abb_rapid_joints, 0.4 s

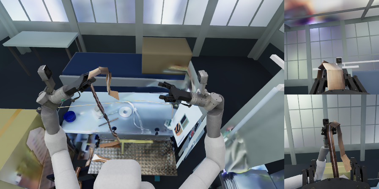R joints 85 49 -27 -80 91 49 53, 371 -144 720, 1 96 28, 100 -1 0, 71. L joints -84 36 11 -84 -97 49 -27, 369 135 791, 9 -86 50, -99 -11 -1, 30. Camera -57 -58 1140, 69 -1 -72, 1 -100 2
T_ROB_R: MoveAbsJ [85.0,49.0,-27.5,-80.2,91.4,48.7,53.4], vmax, fine, tool0;
T_ROB_R: g_MoveTo 71.5;
T_ROB_L: MoveAbsJ [-83.6,35.6,10.9,-84.1,-97.1,49.3,-27.0], vmax, fine, tool0;
T_ROB_L: g_MoveTo 30.1;

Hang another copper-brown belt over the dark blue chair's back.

T_ROB_R: MoveAbsJ [80.7,51.6,-28.9,-87.5,92.8,45.8,51.2], vmax, fine, tool0;
T_ROB_R: g_MoveTo 71.9;
T_ROB_L: MoveAbsJ [-92.2,30.6,9.1,-87.1,-95.8,34.7,-4.7], vmax, fine, tool0;
T_ROB_L: g_MoveTo 0.0;
